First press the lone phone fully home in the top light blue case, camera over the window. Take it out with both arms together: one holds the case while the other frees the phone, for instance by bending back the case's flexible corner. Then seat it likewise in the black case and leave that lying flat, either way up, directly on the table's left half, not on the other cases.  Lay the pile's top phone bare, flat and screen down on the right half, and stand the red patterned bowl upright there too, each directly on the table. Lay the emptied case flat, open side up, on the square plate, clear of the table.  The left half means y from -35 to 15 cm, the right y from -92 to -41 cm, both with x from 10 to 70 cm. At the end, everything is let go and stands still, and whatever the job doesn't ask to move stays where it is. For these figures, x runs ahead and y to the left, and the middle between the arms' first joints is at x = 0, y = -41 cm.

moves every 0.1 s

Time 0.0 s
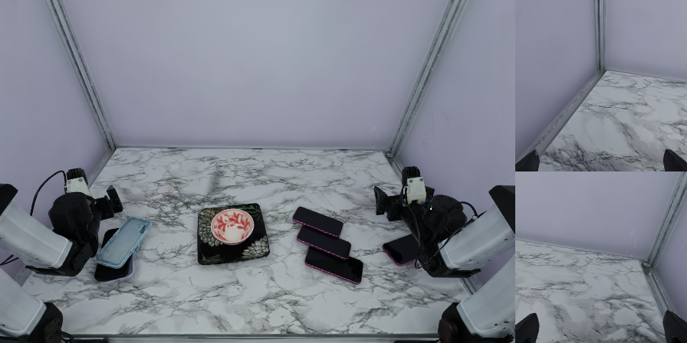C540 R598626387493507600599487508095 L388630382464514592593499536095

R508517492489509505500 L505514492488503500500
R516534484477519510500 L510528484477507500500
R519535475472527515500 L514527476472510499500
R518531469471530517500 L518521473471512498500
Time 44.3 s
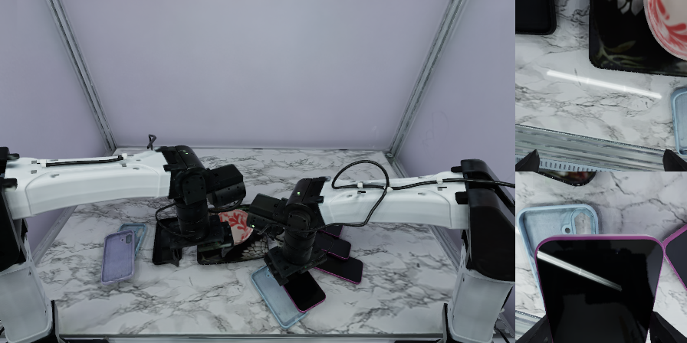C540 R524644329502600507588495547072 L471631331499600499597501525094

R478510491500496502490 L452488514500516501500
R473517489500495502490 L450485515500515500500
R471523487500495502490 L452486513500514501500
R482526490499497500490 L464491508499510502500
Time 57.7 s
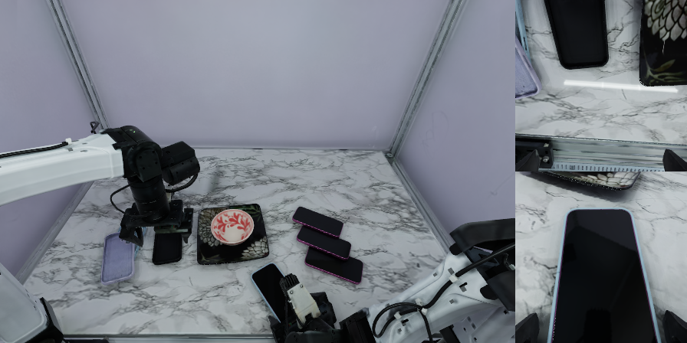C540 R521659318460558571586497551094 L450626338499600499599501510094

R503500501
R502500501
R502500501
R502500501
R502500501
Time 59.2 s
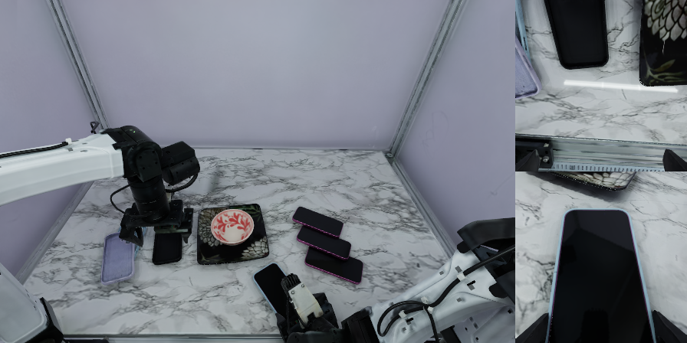C540 R524658318464560572585490552075 L450626338499600499599501510094

R503456500
R488443499500498505490
R472432498501496512490
R455420501504488522490 L510492506507506493492
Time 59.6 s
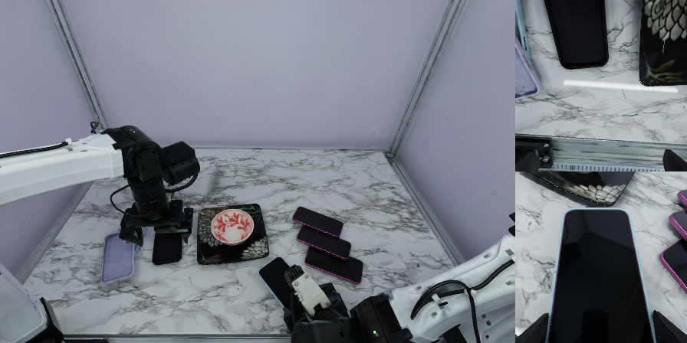C540 R525647317465562570582485555075 L450626338499600499599501510094

R444413504508480529490 L520483512515513485492
R444409509511473535490 L529469515523520477482
R444403511513469541490 L534458515530526471487
R455405510514466542490 L536452511532529468483
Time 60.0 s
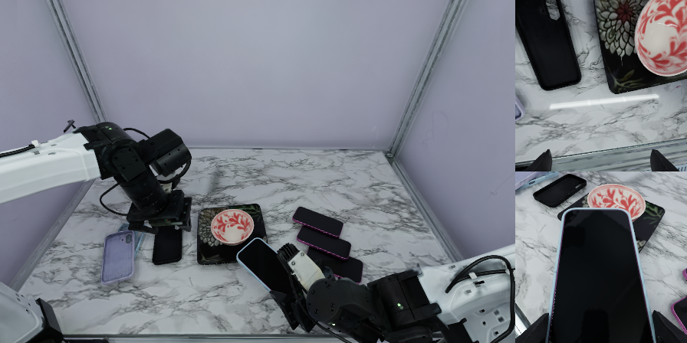C540 R516631320441552562570494571075 L456618342519597518598481495074

R461401507515465543490 L538452510533530468491
R469396503515463546490 L540453510533530468490
R476389499516461548490 L542452511534531468500
R487385496517460549490 L542450510535531467495
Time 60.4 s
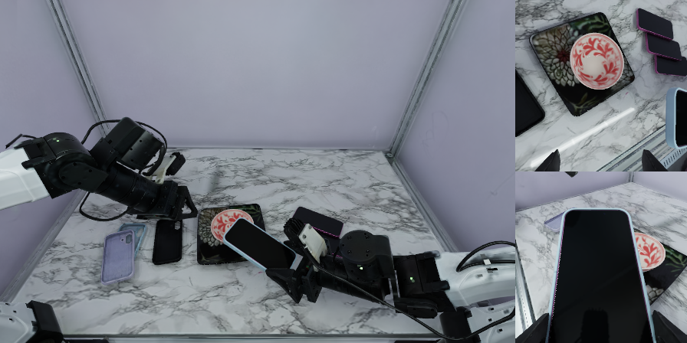C540 R512619327417534545549505587075 L465607344551579533584461463062

R497381493519459550490 L542446510536531465500
R510384493521461549490 L539442509538531464500
R522387493523462547490 L538439507539531464500
R524405497522472540490 L536436504540531463500
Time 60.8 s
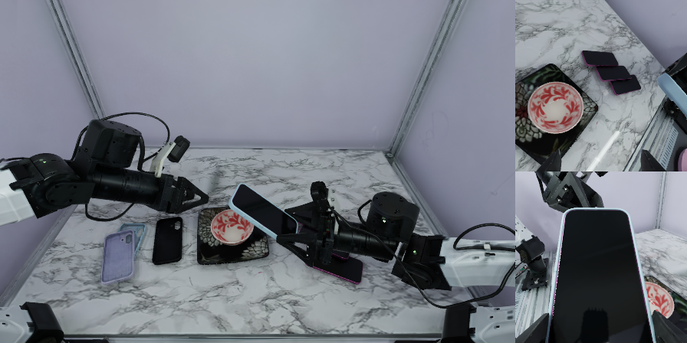C540 R515602335403505525525512596075 L473597347579551536559454434061

R522422500520480532490 L534433500542531463500
R513440491517486524490 L530434498542531463500
R508449484515489519490 L527435495543530463500
R506452481515491517490 L524443494541529465500
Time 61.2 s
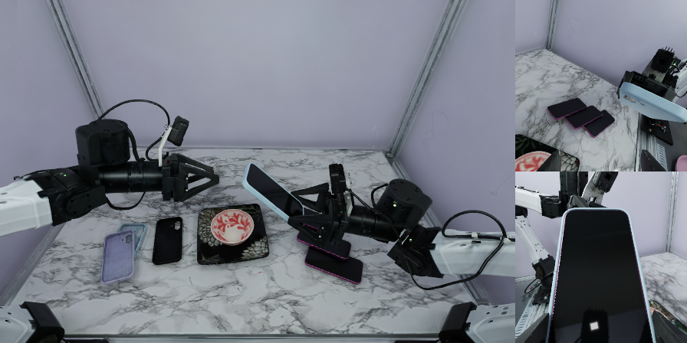C540 R518596338402492516515512598075 L482584350596514524528464411061

R506455485514494516490 L520450492539527467500
R506457487513495515490 L517455490536525470500
R506459488513496514490 L513459490534523472500
R506461490512497513490 L511471494526518478500
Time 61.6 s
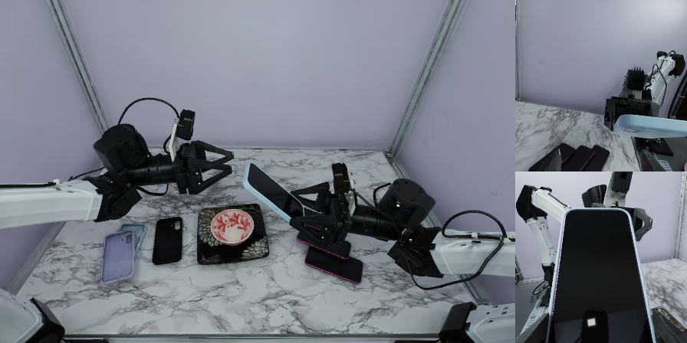C540 R518594336401489511510510599075 L490579352599487503501483401061

R505464492512498512490 L510477499520513483500
R505467493511499511490 L503475497515508487500
R505471495510500510490 L498475493512505490500
R504475497508501509490 L495478491510503493500
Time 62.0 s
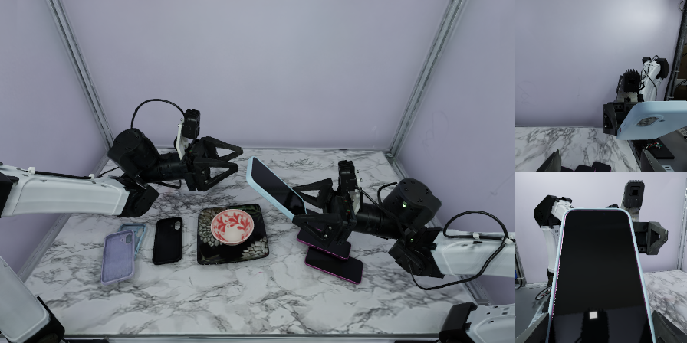C540 R519589334402483509508506600075 L492577353597478493491492401061

R503481498507501507490 L495483493508502495500
R501487500504501504490 L496486496506501496500
R501493502502501502490 L496488497505501497500
R500497503 L497490498504500497500
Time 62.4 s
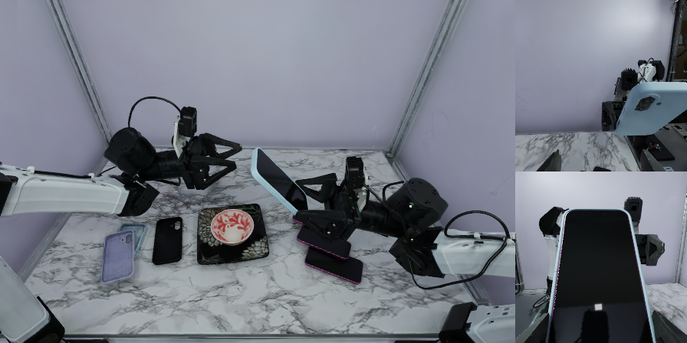C540 R519585333403478508508502600075 L492575352597476491490496401061

R499499503 L498493499503500498500
R499501502 L499496499
R499502502 L499498499
R499503502
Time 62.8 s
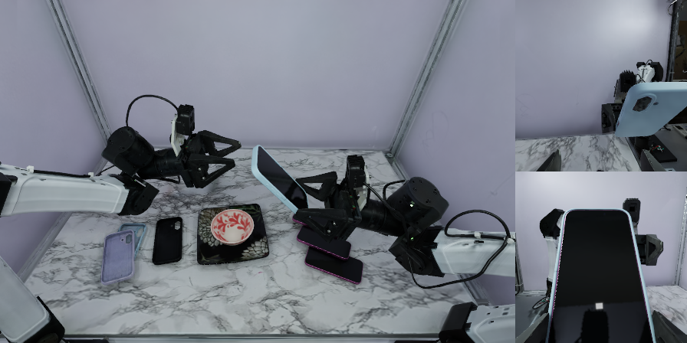C540 R519584334403477508508501600075 L491573351596475490490499401061

R499504502
R499504502
R499503502
R499503502
R499503501
R499503501
R499503501
R500503501
hold
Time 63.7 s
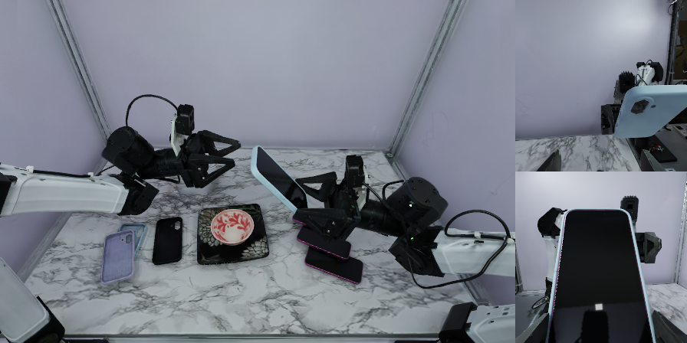C540 R519585334403477508508502600075 L491573351596475490490499401061

hold
hold
L501502501
L501502501
L509500503499496500500
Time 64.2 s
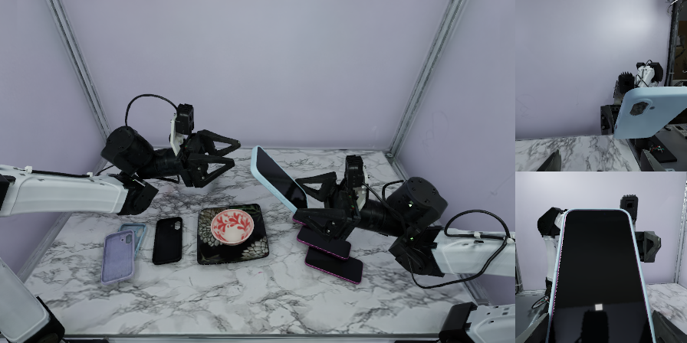C540 R519585334403478508508502600075 L491573351596475490490499401061

L518499505498493499500
L527495502499492498500
L533490498500492497500
L530489497502494497500
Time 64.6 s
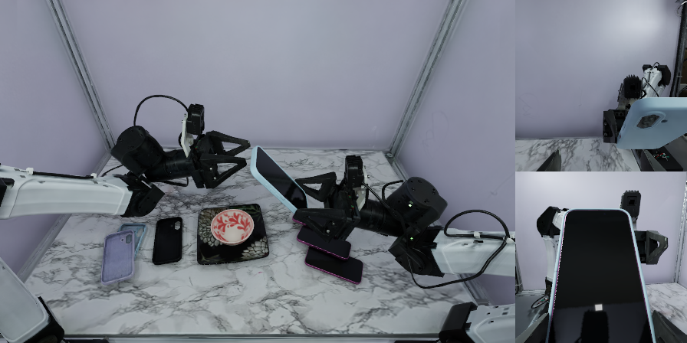C540 R519585334403478508508502600075 L498572350596474495494496400061

L525491499501495498500
R500501500 L518495503501496499500
R499502500501500501490 L516497504
R498504500 L515497503
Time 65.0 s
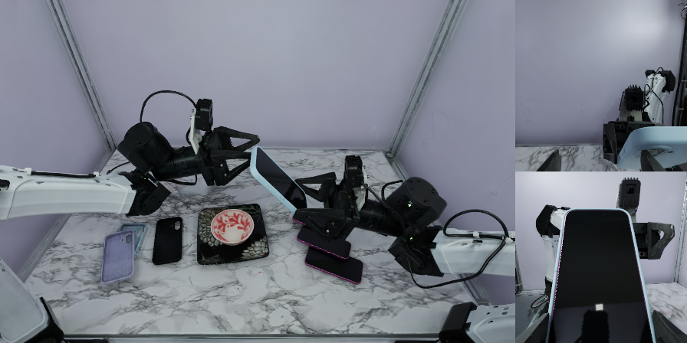C540 R519585334403477509508502600075 L501568350596473497496497400061

R498506500500500500490 L516496502501499500500
R498508499 L514498501
R498509499 L513500501
R497511499497499497490 L511504502
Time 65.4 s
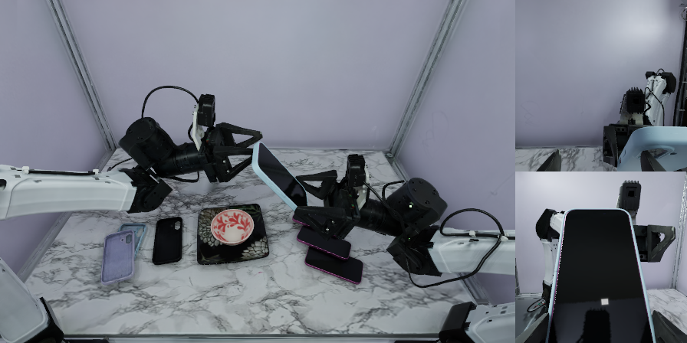C540 R519583335404475509509500600075 L502566350596473497496498400061

R497512499497499497490 L511504502
R497512499497499497490 L510504502
R497512499497499497490 L510504501
R498512500497500497490 L509504501
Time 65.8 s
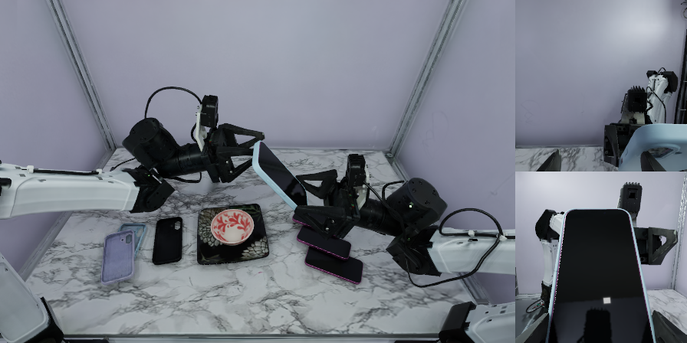C540 R519583335404474509510499600075 L504568350596473497497497400061

R498512500497499496490 L506502500
R498512499497499496490 L502498499
R498512499497499496490 L500496499
R498512499497499496490 L499496498
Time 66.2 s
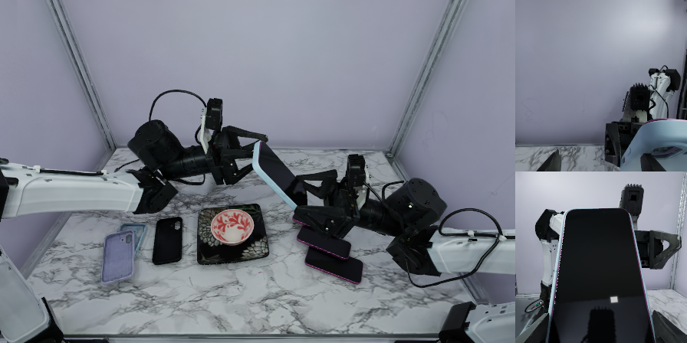C540 R519584335404475509510499600075 L505569350596474498497497400061

R498511499497499497490 L499496499
R499507499 L498495499
L497496500
L497496500
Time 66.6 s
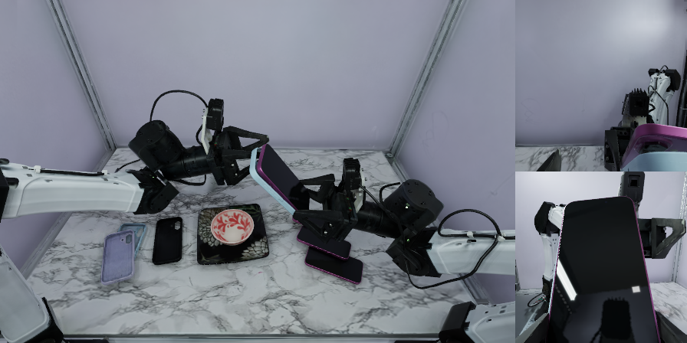C540 R519587335403478509509501600075 L506569350596474498497497400061

L497496500
L497496499
L497496499
L498496500
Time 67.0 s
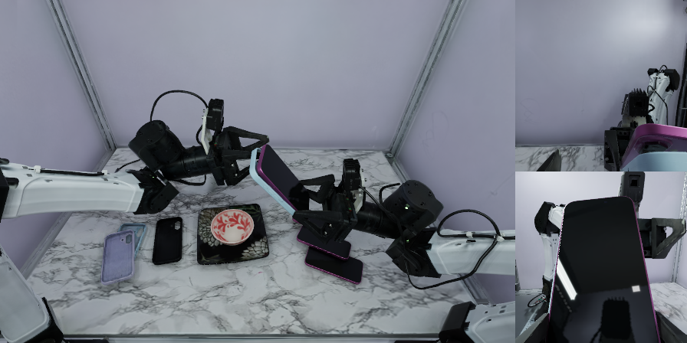C540 R519587335403477509509501600075 L506569350596474498497498400061

L498496500
L498496499
L499496499
L491499497502501498500
L484503495502502497500
L474513498500501499500
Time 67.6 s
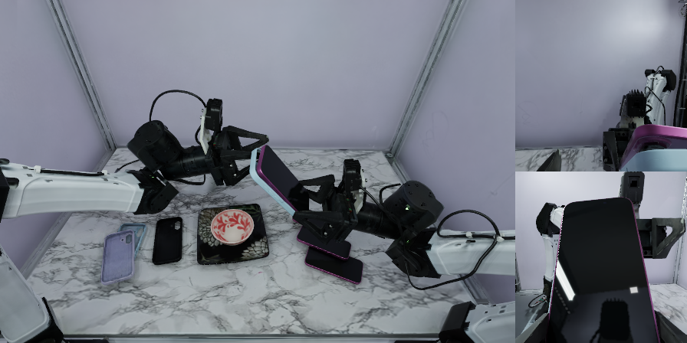C540 R519586334403477509509501600075 L506568349596473496495499400061

L465524504496499501500
R500498502 L456540510483490510509
R501493501 L451550513472482516509
R502490501503501502490 L457555509463474522518
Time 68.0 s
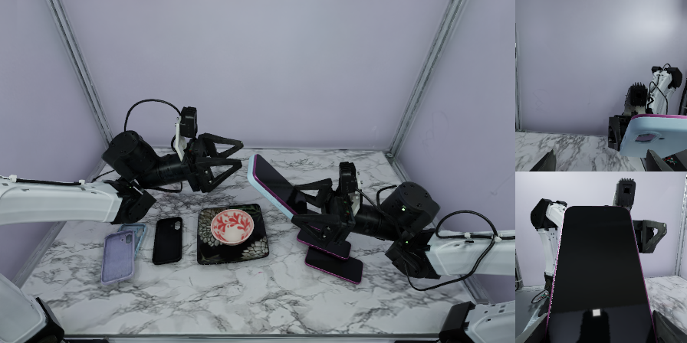C540 R518590335402480509509504600075 L491573351597475508505490401071

R502488500504501503490 L468561509456470527512
R497504506500509496490 L477571510451467530516
R491520511496517489490 L481585509447467533509
R487531512493523484490 L481592506445467534510
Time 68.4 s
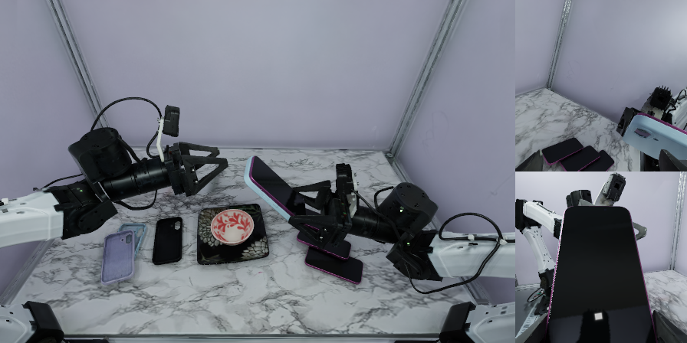C540 R518591335402483513512506599075 L484575351593492535530465411088

R485538510491525481490 L477586503447466534505
R486540511491527480490 L473574499450466532505
R488537511492527480490 L469568494452466531500
R489531511494527482490 L467566491453467531500
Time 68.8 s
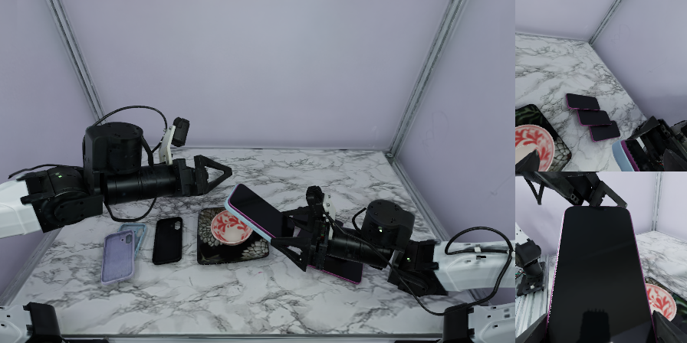C540 R512607332406510533534512593075 L481586350576533555563441449094

R488524511495526483490 L467569488452468532500
R486521511495526484490 L468572486451469533500
R485521509493525484490 L466572482451469534500
R486523508493525485490 L464567479451470533500
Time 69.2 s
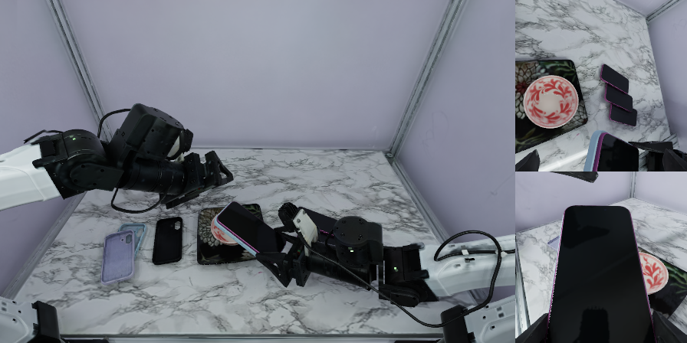C540 R507618331418531548552509585075 L479595350552568552582442493094

R487523507492525485490 L462562476452470533500
R487525506492525485490 L462559474452470533500
R488525504492525484490 L461556472451470532500
R487524503492524485490 L468555471452471531500
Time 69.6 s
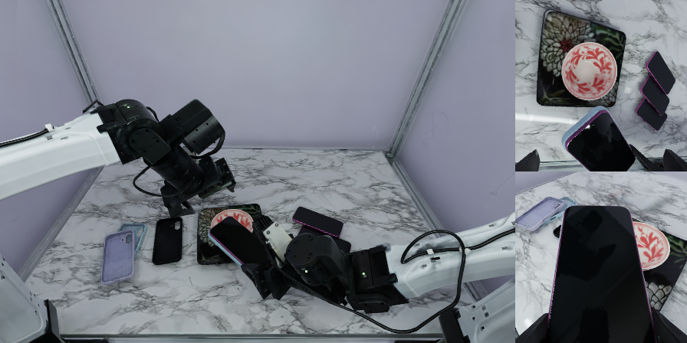C540 R502627330433547557566505575075 L478603349529589535587460529094

R487525502493523485490 L474553472453471529500
R484518502495519488490 L493549470463478524500
R482512502497515491490 L511545468472485519500
R490502503500510495490 L513534466481493515500
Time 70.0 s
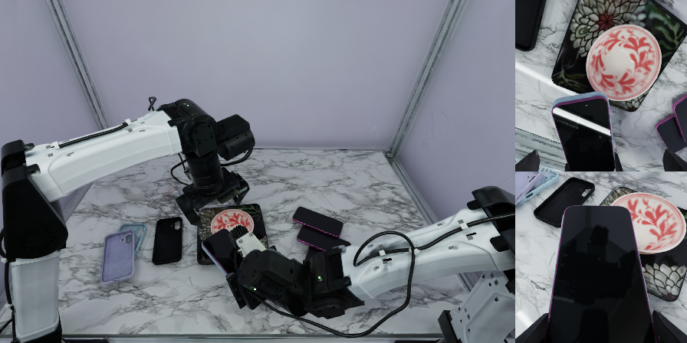C540 R494636328450561561577500563075 L482616349509599510580487558094

R497495504502508498490 L511525467486499512500
R502492505503506500490 L498518471489501511500
R502490506504505501490 L487514478490500511500
R499488505504504501490 L481513482490500512500
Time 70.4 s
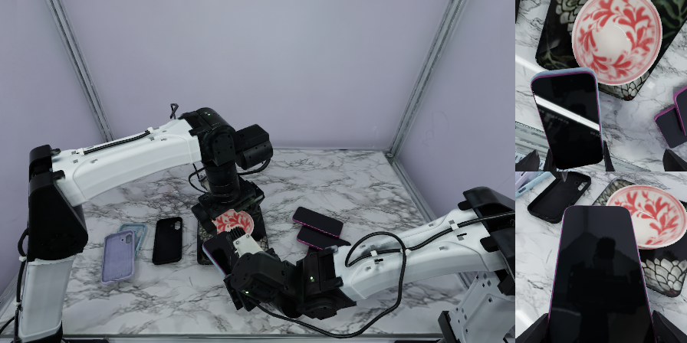C540 R494637328453563562579499561075 L489618346510599507580488559094

R499488505504504501490 L480513483490500512500
R498489505504503501490 L480514483490500512500
R499492503503502501490 L480515483490500512500
R500497502 L481515484491500511500
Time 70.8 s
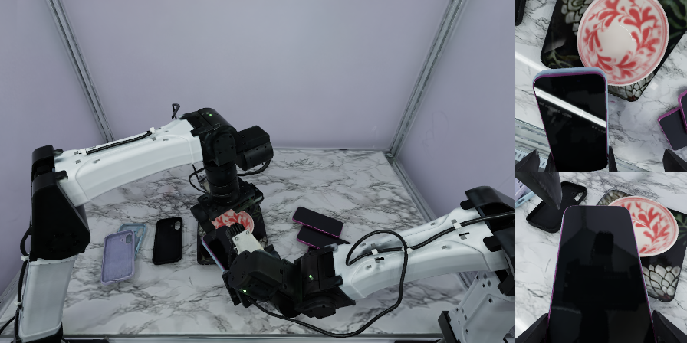C540 R494634330454560565581498559075 L488619345507600505580491559094

L483512486493501510500
L485508488495501508500
L488505491496501506500
L492503494497501504500
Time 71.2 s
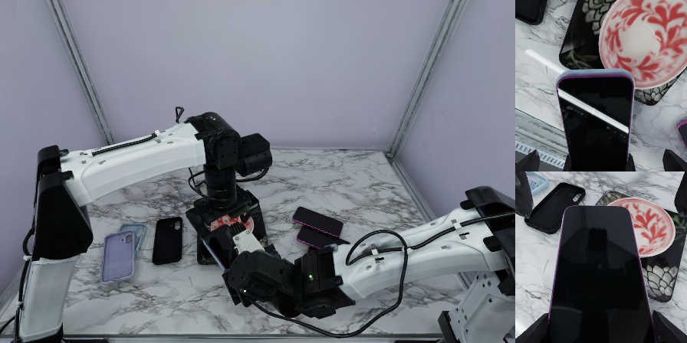C540 R494634330454560566581498558075 L484621343501600501580499559094

L497501497
hold
hold
hold
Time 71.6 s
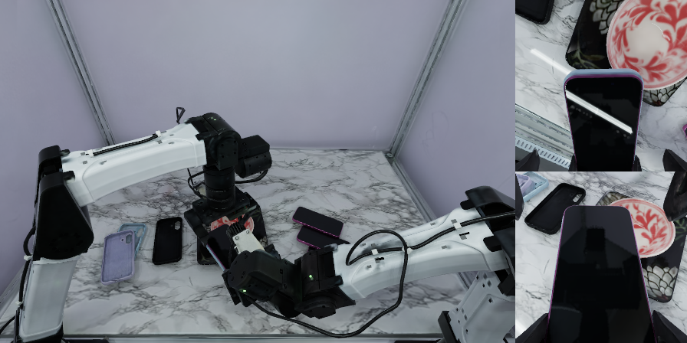C540 R494634330454560566581498558075 L483622341498600499581502559094

L502500501
L502500501
hold
L502500501
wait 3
L506507502502498497494
L510514503503497496494
L508520502503497497500
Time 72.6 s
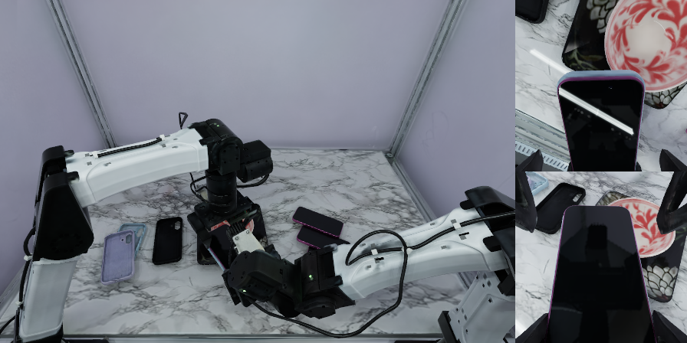C540 R494634330454560566581498558075 L484626341498600499581502559089

L506517502503497496500
L503513502502497497500
L500510501502497497500
L500501501502497497500
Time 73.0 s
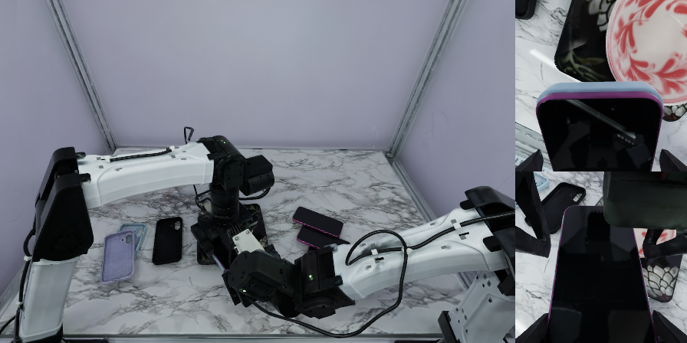C540 R494634330454560566581498558075 L484633341497600498581504559089

L500496501502497497500
L501489502503497496500
L501488502503497496500
L501488501502497496500
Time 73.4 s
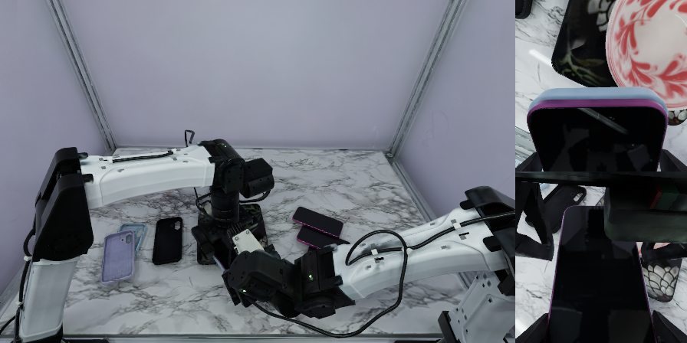C540 R494634330454560565581498559075 L484635341497600498581504559089

L500488501502497496500
L499488501502498497500
L499490501502499497500
L499494501
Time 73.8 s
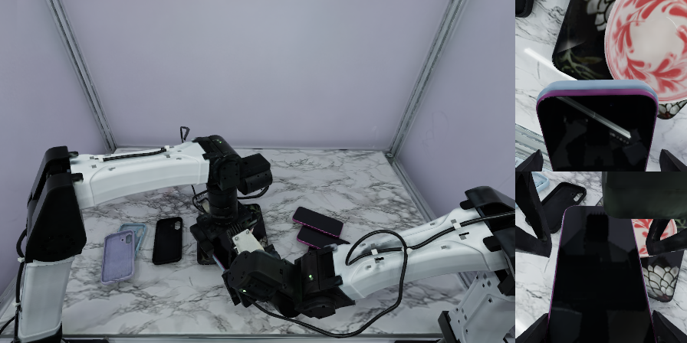C540 R494634330454560565581498559075 L484632341500600500580500560089

hold
L499503501
L500503501
L500503500
L500503500
L500502500
L500502500
L500502500
L500502500
L500502500
L500504500
L500505500
L500505500
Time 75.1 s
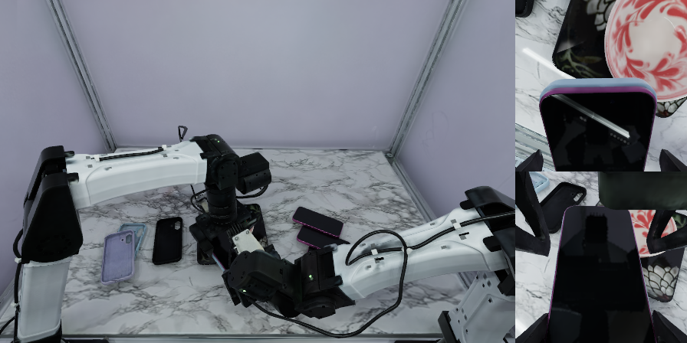C540 R494634330454560565581498559075 L484631341501600500580499560089

L500504500
L500503500
L500503500
L500502500
hold
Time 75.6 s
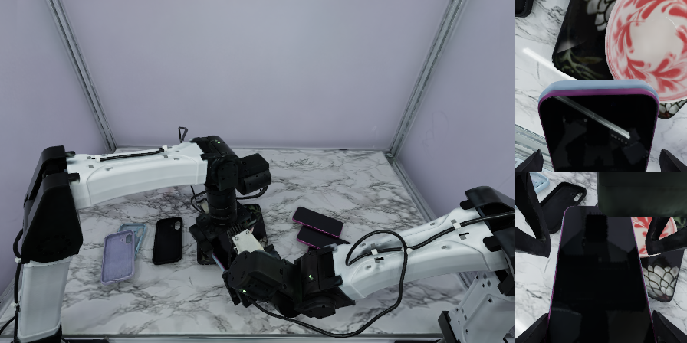C540 R494634330454560565581498559075 L484632341501600500580499560089

hold
hold
L500501500500500501470
L500501500500500501470
L500501500500500501480
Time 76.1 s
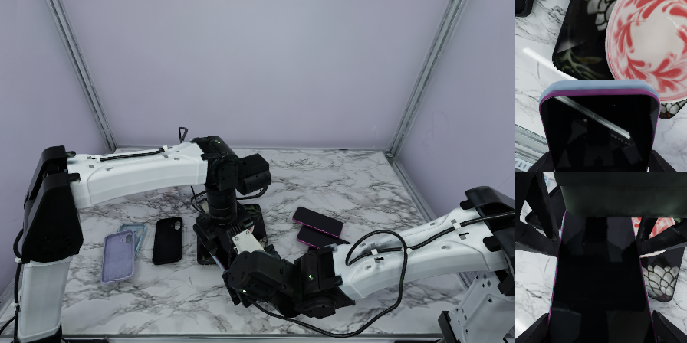C540 R494634330454560565581498559075 L484632341501600500580500560071

L500501500500500500488
L500500500500500500488
L500500500500500500488
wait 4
R499503500500500501490 L497494500499500501490
R499506500500500502490 L495488499499500502490
R500510499 L494482500
R502515499500500500490 L495476501499501501490
